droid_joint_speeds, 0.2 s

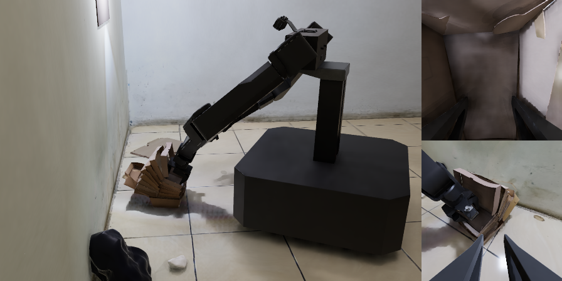R joints -37 30 71 -66 -40 18 -10, 482 -66 217, 50 80 -33, 85 -52 3, 29. L joints 48 -18 -94 51 26 -8 -37, 507 129 88, 42 -1 -91, -88 -22 -41, 59. Camera -285 1665 903, 35 -87 -34, -93 -37 0

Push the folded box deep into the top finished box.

[0.00, 0.00, 0.00, 0.00, 0.00, 0.00, 0.00, 0.70, 0.05, -0.01, -0.06, -0.08, -0.06, -0.12, 0.17, 0.38]
